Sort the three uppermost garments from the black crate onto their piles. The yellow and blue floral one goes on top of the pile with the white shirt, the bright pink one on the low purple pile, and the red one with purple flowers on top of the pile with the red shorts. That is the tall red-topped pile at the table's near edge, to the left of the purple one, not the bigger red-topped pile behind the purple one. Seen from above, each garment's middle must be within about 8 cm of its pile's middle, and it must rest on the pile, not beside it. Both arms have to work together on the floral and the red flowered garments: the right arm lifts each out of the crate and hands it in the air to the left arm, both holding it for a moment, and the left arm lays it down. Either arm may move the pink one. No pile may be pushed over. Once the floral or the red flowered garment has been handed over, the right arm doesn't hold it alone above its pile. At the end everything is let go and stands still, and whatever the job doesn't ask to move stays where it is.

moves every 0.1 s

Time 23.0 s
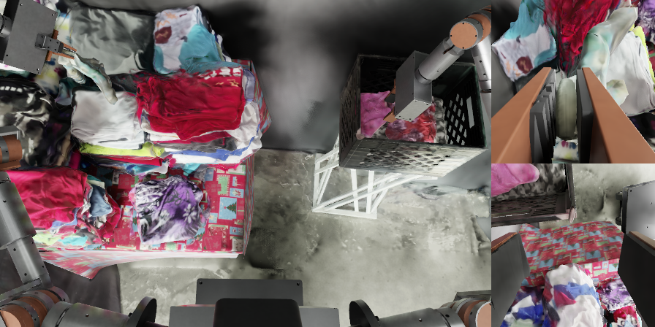C569 R598715372486599498479495402054e650680321 L391681393541587527467542416010e349671319

R553525525499506499500 L488521530503505501490
R553525525499506498500 L491518524502504501490
R552526525499506498500 L494513518502502501490
R551527524499506498500 L496510513502501500490
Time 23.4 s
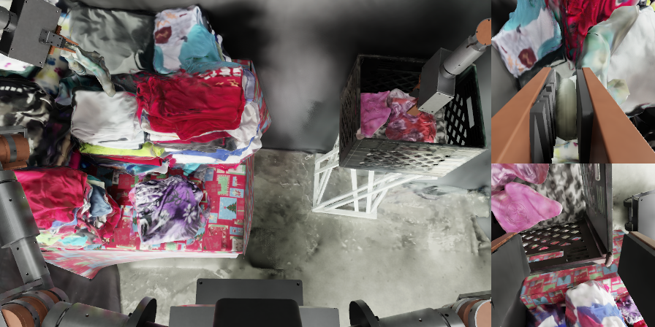C569 R620726383488599498471494404054e656682318 L387688403542586528462545419010e352672321

R547531521499506498500 L498505506
R543533520499505498500 L499501501
R537537516499504498500
R531539513499504499500
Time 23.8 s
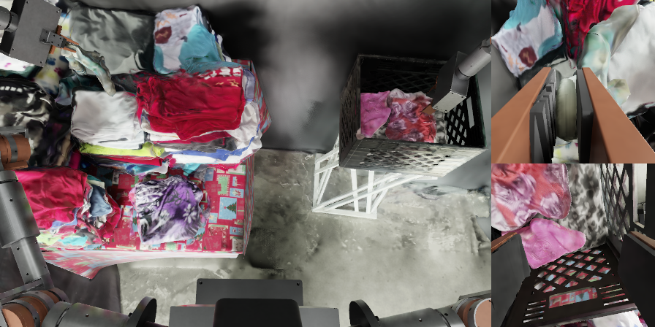C569 R639741391490599498464494407054e656685317 L387689403542586529462545419010e352672321

R524544508
R518547505500502499500
R511550501
R506550498
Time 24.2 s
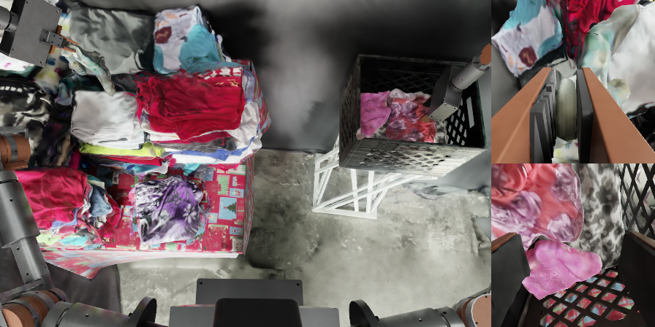C569 R645761393491600498462495408054e656693317 L387689403542586529462545419010e352672321

R503548496
R501546495
R500541496
R499535496
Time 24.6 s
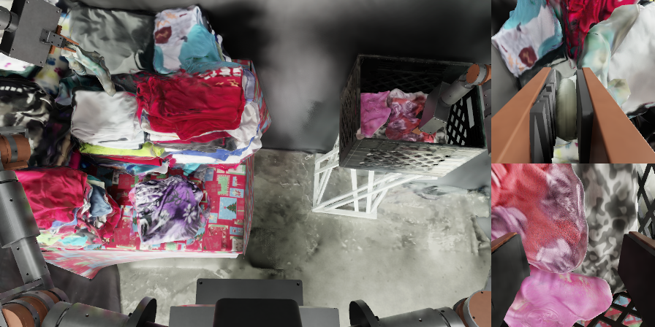C569 R646779392492600498461495408054e656701316 L387689403542586529462545419010e352672321

R499527497
R499522497
R499514498
R500509499
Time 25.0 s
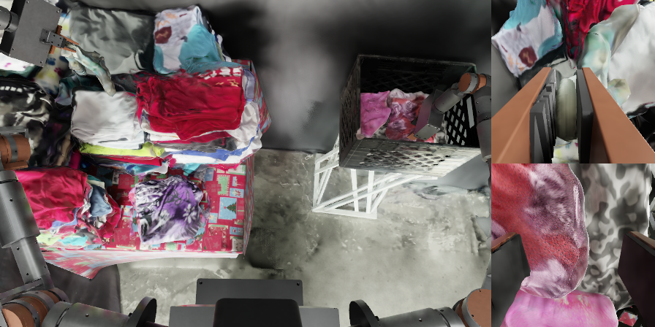C569 R646786391492600498461495408054e655705316 L387689404542586529462545419010e352672321

R500504500
hold
hold
hold
R500500499
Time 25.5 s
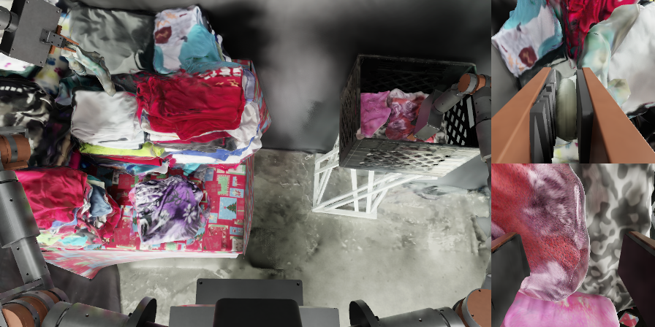C569 R646787391491600498462495408054e655705316 L387689404542586529462545419010e352672321

R500501498500499500500
R500501498499498500500
R501501498499498500500
R501501498500498500500
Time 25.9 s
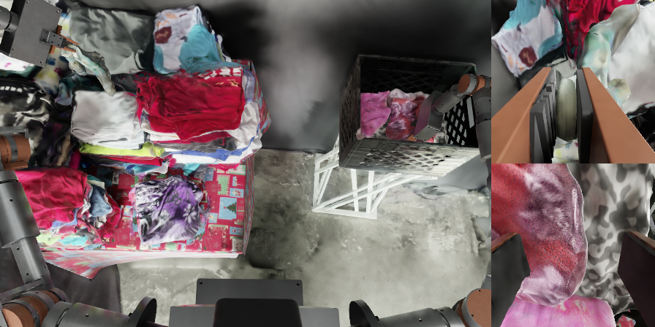C569 R646788390491600497464494407054e655706316 L387689403542586529462545419010e352672321

R500501498500498500500
R500501498500498500500
R500501498500498500500
R501501498500498500500
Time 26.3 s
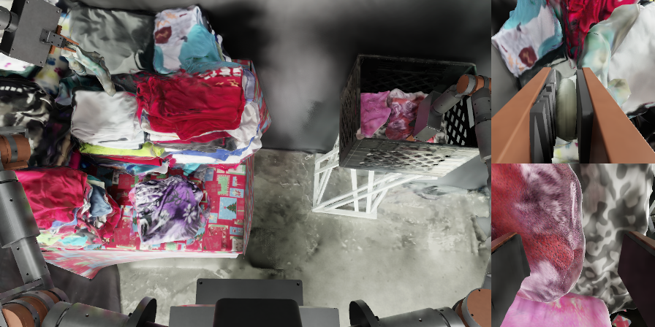C569 R645788390491600497467494406054e655706315 L387689404542586529462545419010e352672321

R501502498
R500503499
R500503500
R500502500
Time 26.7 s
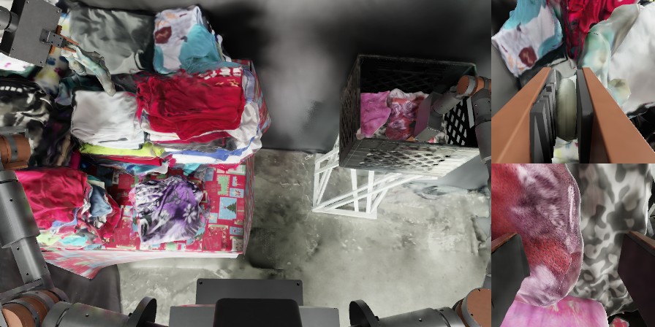C569 R645789390491600497467494406054e656706315 L387689404542586529462545419010e352672321

R500502500
R500502500
R500502500
R500500500
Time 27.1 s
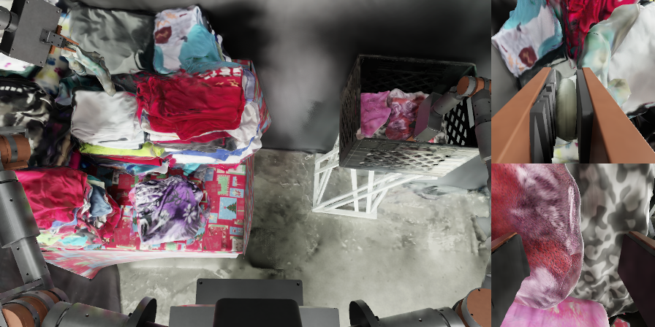C569 R645789390491600497467494406054e656706315 L387689403542586529462545419010e352672321

R500500500
hold
hold
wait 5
R500500500500500500463 L500512499497501501490
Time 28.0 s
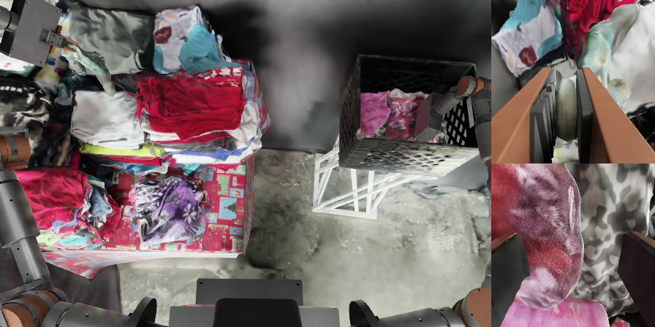C569 R646789390491600497467494406044e656706315 L387689404542586528462545419010e352673321

R500500500500500500463 L499523498495501501490
R500500500500500500483 L497526494493501500490
R500500500500500500495 L494525489492502500490
L491523480489502501490
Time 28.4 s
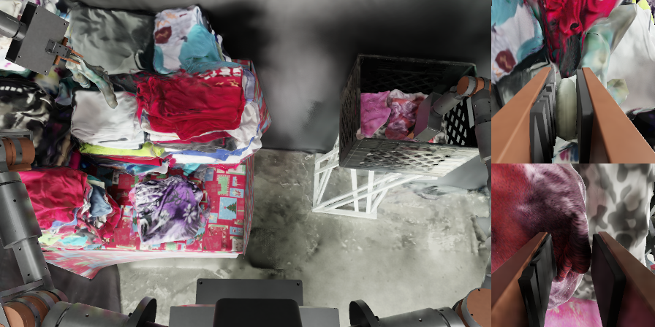C569 R645789390491600497467494406021e656706315 L386698401542589519460537417010e353675322

L488521472486501501490
R500502500500500500507 L486521471486501501490
R500505500 L486522471487501501490
R500504500500500500490 L487523472487500501490
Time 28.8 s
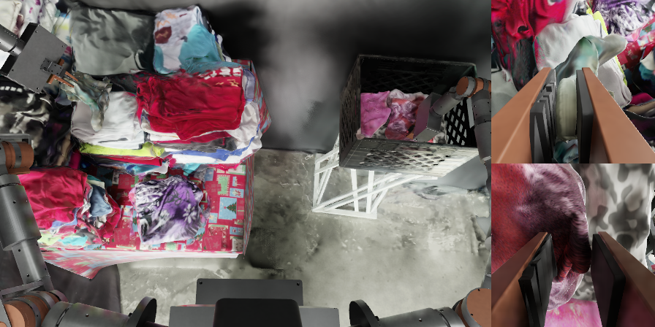C569 R645790390491600497467494406021e655707315 L380709387540592498457516411010e351679321

L487525473487500500490
L489524477488500500490
L491523481490500501490
L492523484491500501490
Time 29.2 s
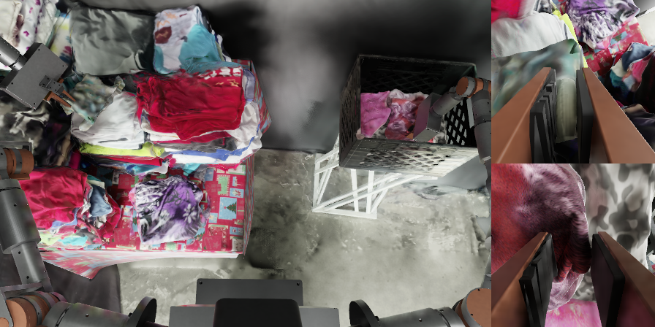C569 R645790390491600497467494406021e655707315 L375719378539590482457501410010e348684320

L492523485491500501490
L494520487492500500490
L495517489494500500490
L497510494497500501490
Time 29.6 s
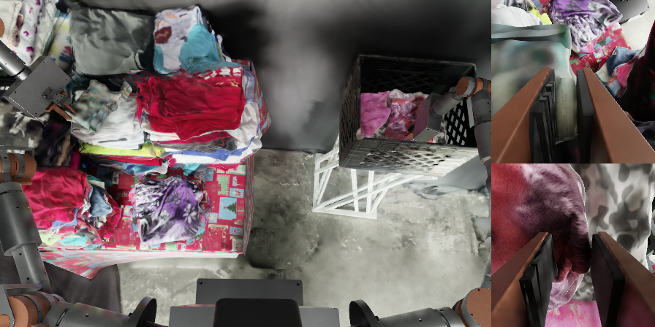C569 R645790390491600497467494406021e655707315 L374726372539588473455492411010e348687320

L498504499
hold
hold
hold
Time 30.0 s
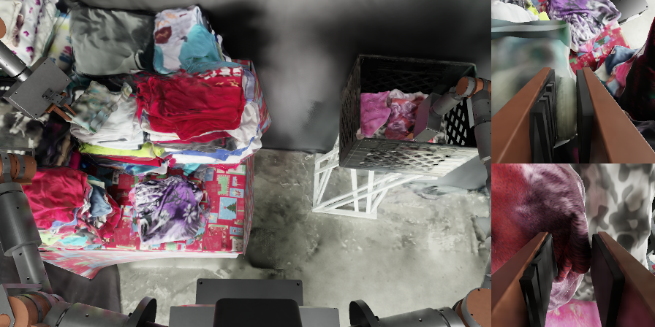C569 R645790390491600497467494406021e655707315 L373726372539588473455492411010e348688320

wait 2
R500499500
R500497500
R500498500
hold
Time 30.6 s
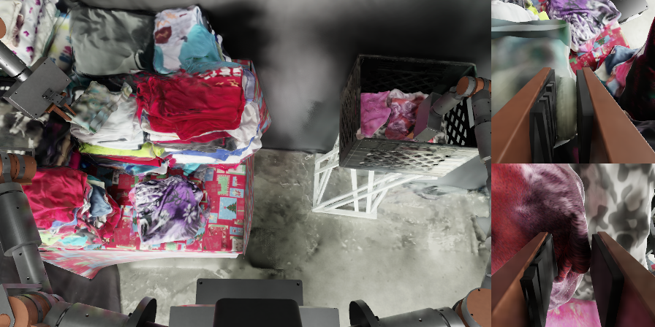C569 R645789390491600497467494406020e655707315 L373726372539588473455492411010e348688320

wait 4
R500498500
R500497500
R500498499
hold
hold
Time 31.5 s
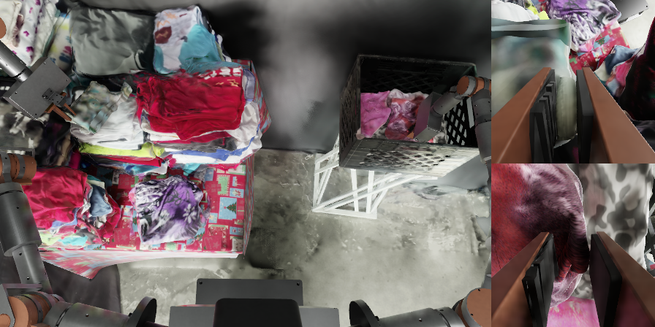C569 R645789390491600497467494406019e656706315 L373726372539588473456492411010e348688320

R500500500500500500481
hold
R501500500500500500483
R501500500500500500488
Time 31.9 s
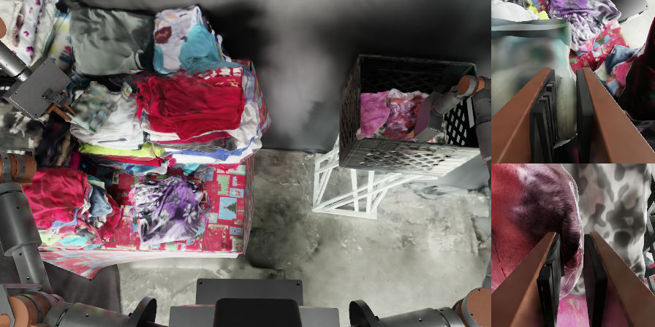C569 R645788390491600497467494406012e656706315 L373726372539588473456492411010e348688320

R500499499500499500488
R501500500500499500488
hold
hold
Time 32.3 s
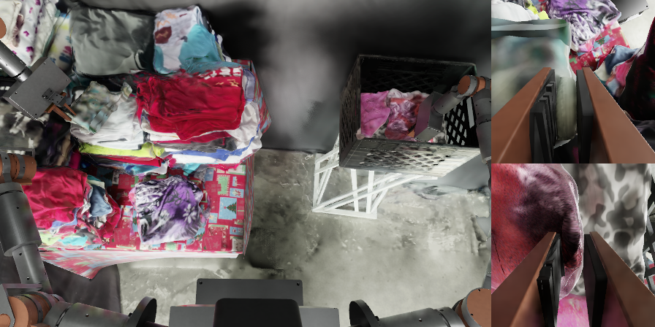C569 R645788390490599497467494406012e656706315 L373726372539588473456492411010e348688320

hold
hold
R500497500 L499500500499499500526
R500493501 L500500500499499500526
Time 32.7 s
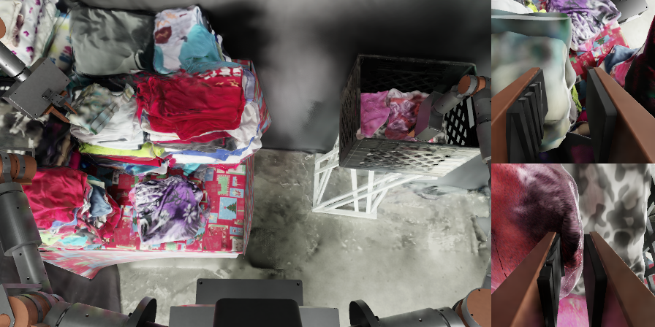C569 R645788390491600497467494406012e656706315 L373727372539588472457491410029e348688320

R501489502502500500490 L500500500500500500514
R501485502
R502480503503500499490 L499494500
R501476506504500499490 L499489501
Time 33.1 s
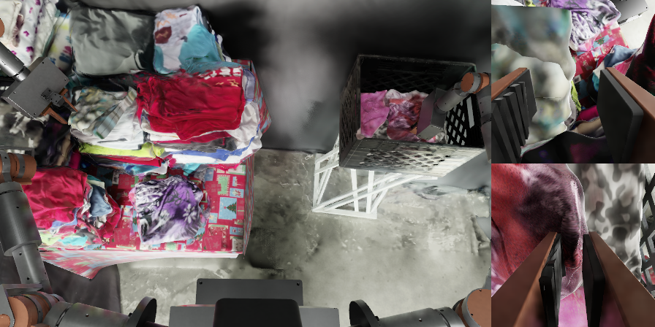C569 R646782391492600500467497406011e659703313 L372725372539588473457491410035e348686320

R502470507504499500490 L499481501
R502464509504500500490 L499475501
R501458511506499500490 L502466500501499500500
R500453511507498500490 L507460498501498500500e505472500
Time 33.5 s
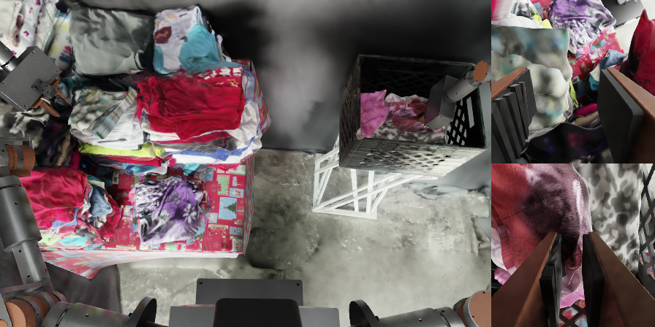C569 R646766394492599507469504405010e662697313 L373714372539588473458491410035e351680321

R499448510506497500490 L514458494501496500500e498475496
R496444510506496500490 L518458491501494501500
R493440508507494500490 L527459486501493500500
R491438506508493500490 L535460482502492500500
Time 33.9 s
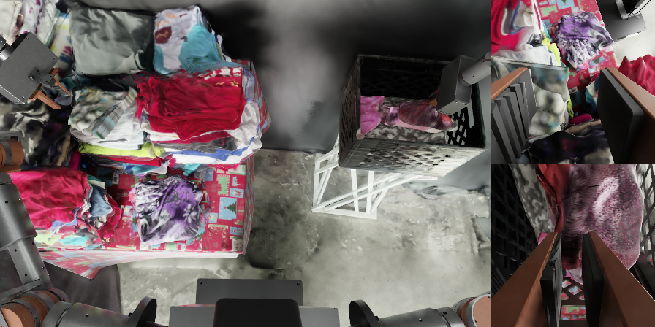C569 R644743398492598515476513404010e664688312 L383696367541589478468491406035e349673319

R488436503507493500490 L539464478502492500500
R486435499506492501490 L542468476502491500500
R484434496505492501490 L545474475502491500500e491490492
R482435493504493501490 L547478473502492500500e494488493
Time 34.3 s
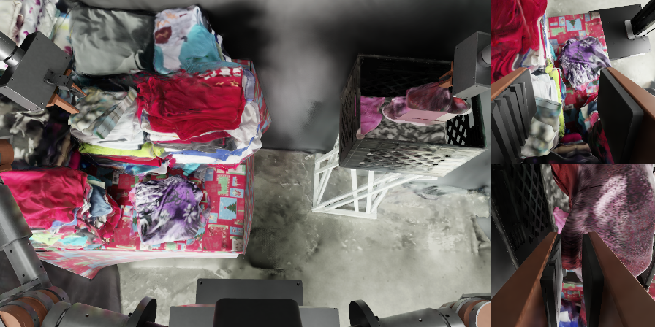C569 R639716396489597521486520403010e663677312 L402683357544589486482493402035e345670317

R478436489503494501490 L547484471502491501500
R476439486502495501490 L549488471502491501500
R471444481501495501490e484478507 L550491470502492501500
R467448477499496501490e482479507 L551493470502492501500
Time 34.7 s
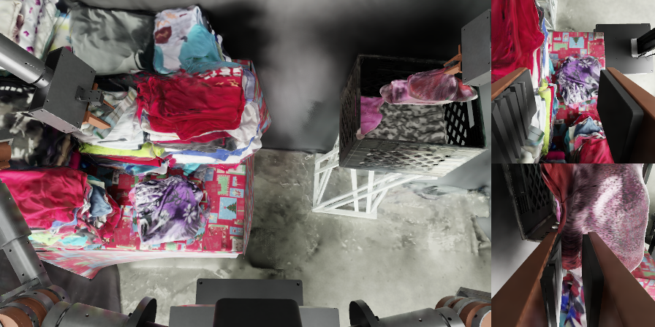C569 R628692389486597521493520402010e658667314 L423678344544590495497495400035e347666317

R461458474498497502490 L550494470502491501500
R457464472499497502490 L550495469502491501500
R453474469499496501490 L551495469502492500500
R449480467498496501490 L551494470502492500500
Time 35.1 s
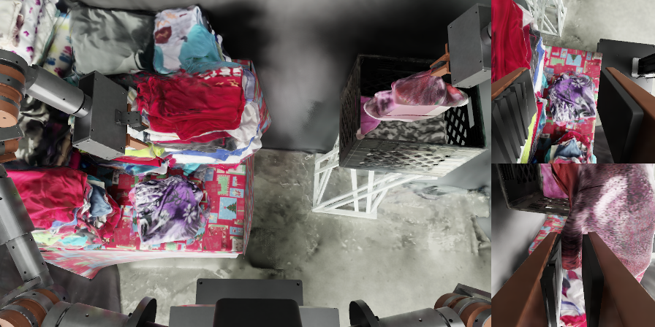C569 R609679376483597517497517401010e651662317 L445676331544590503512497401035e355659319

R447489466497496501490 L544495474501493501500
R445494465498496501490 L537496478501494501500e529483507
R444497465498496501490e482495506 L527497484501496501500e523488505
R444501465498496500490e480493505 L520498488501498501500
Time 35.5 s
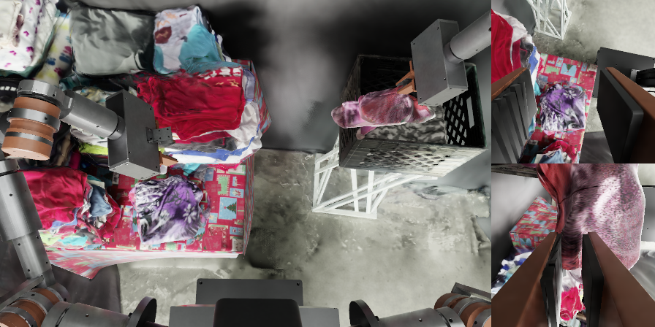C569 R585677362481597512501513401010e642661321 L460674322543590507520498402035e365652321

R444501465498496500490 L509499494
R443501465498496501490 L502500498
R442503466498496501490
R442503467497496501490
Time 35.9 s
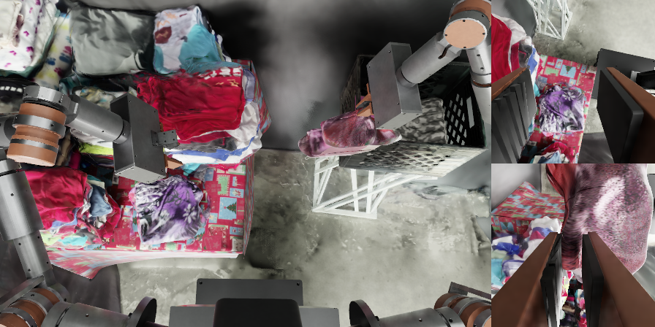C569 R560677348479597508505510401010e629659324 L461674321543590508520499402035e367651321

R441504469497496501490e463489503
R440504471498496500490e462487500
R440504473498497500490
R438506475498497501490
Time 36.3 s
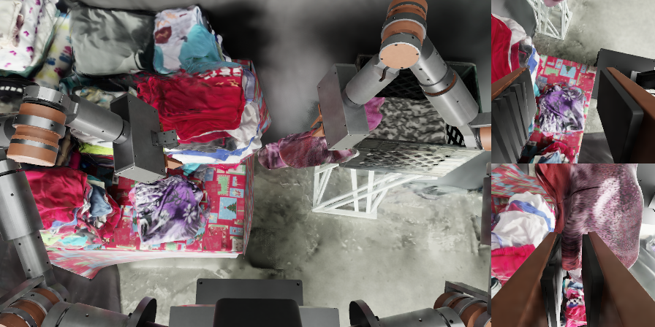C569 R535680336478597504510506401010e611656325 L461674321543590508520499402035e367651321

R437508478498496501490
R437508480497496501490
R436509482497497500490
R435510484498497500490
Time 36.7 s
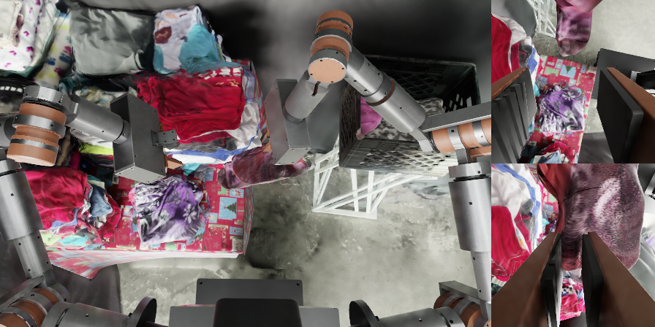C569 R507683329476597499514502401010e589656323 L461674321543590508520499402035e367651321

R440509486498497501490
R446509488497497501490
R455508490498497500490
R461507492
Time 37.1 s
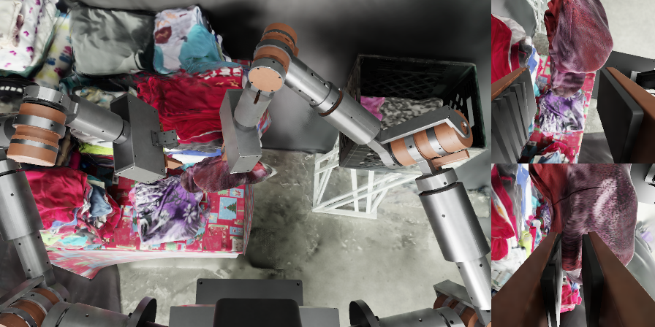C569 R486687326475597495518500402010e570655316 L461674321543590508520499402035e367651321

R472504494499499500490
R480503495
R490501498
R497500499
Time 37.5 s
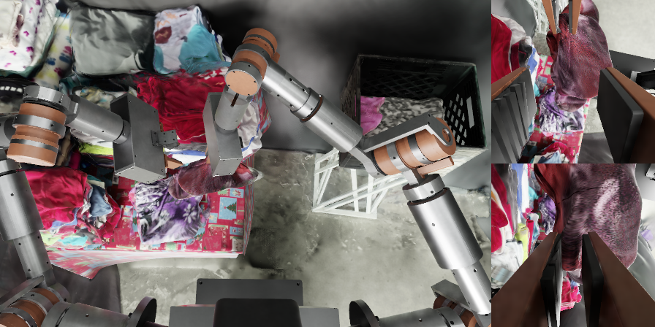C569 R479688325475597495519499402010e563654312 L461674321543590508520499402035e367651321

hold
hold
hold
hold
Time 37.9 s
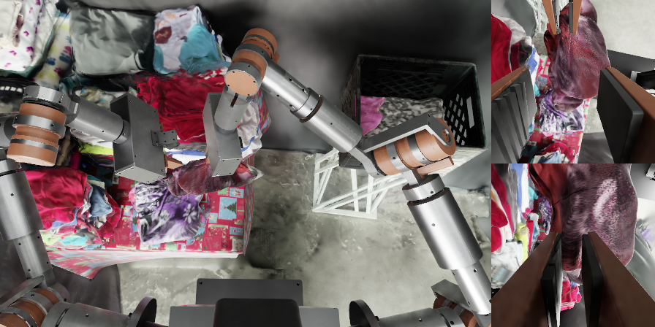C569 R479688325475597494519499402010e563654312 L461674321543590508520499402035e367651321

L505508501
L509515502501500499500
L510519502
L510519502
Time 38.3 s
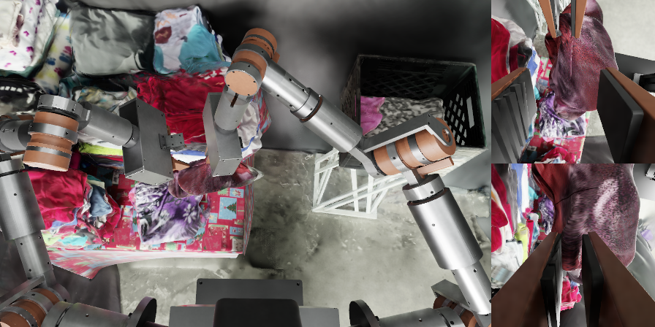C569 R479688325475597495519499402010e563654312 L464679322544589509521500402035e367654323

L509517502
L509516501500501499500
L505510500500501499464
L500503500500500500464
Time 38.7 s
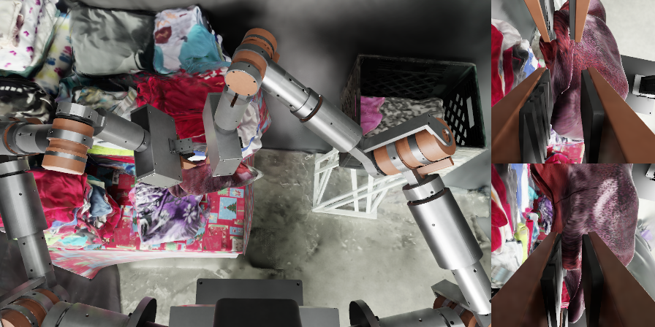C569 R479688325475597494519499402010e563654311 L467685323544589509520500402012e368657324

L500500500500500500484
L500500500500500500491
L500500500500500500491
L500500500500499500491
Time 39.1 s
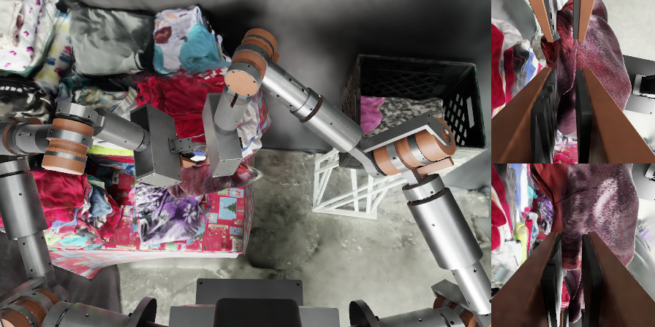C569 R479688324475597494520499402010e563654311 L467685323544589509520500402009e368657324

hold
hold
hold
hold
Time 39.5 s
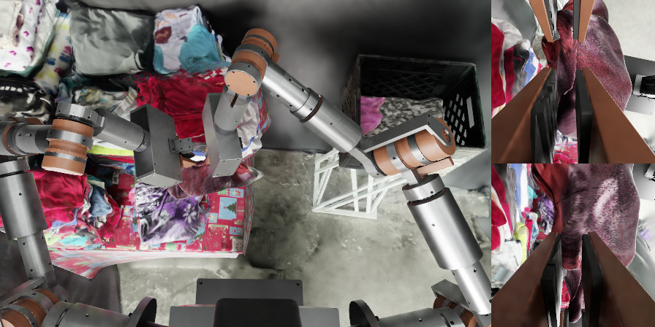C569 R479688324475597494520499402010e563654311 L467685323544589509520500402009e368657324

hold
hold
hold
hold
